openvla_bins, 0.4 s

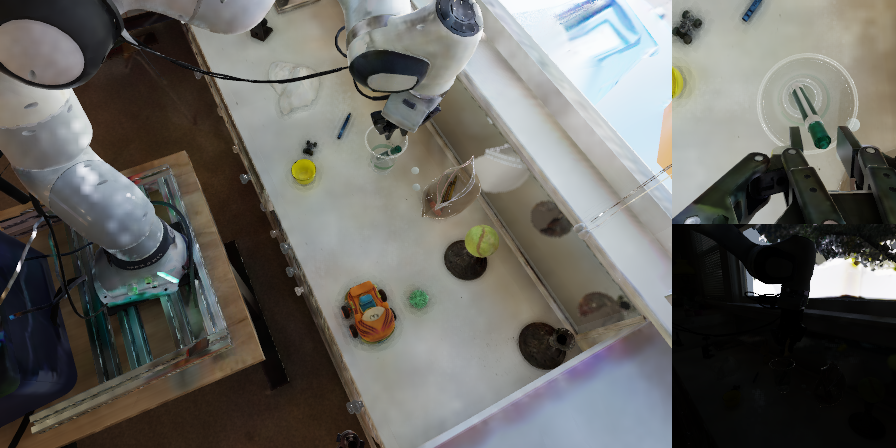R 124 -193 861, -10 22 97, 96 -25 16, 32. Camera 877, 0 -40 -91

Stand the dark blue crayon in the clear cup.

126 127 129 129 129 129 91
